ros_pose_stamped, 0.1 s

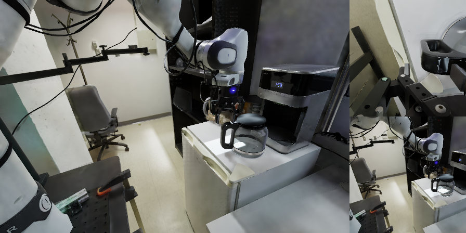R 652 141 166, -4 0 -100, 93 -36 -4, 59. Camera 248 -297 462, 33 85 -42, 92 -40 -7
pose: {position: {x: 0.6521, y: 0.1412, z: 0.1659}, orientation: {x: -0.823, y: -0.568, z: 0.018, w: 0.013}}
gripper: {position: 0.0587}

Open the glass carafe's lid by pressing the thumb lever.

pose: {position: {x: 0.6616, y: 0.1413, z: 0.1568}, orientation: {x: -0.824, y: -0.566, z: 0.011, w: 0.011}}
gripper: {position: 0.0589}
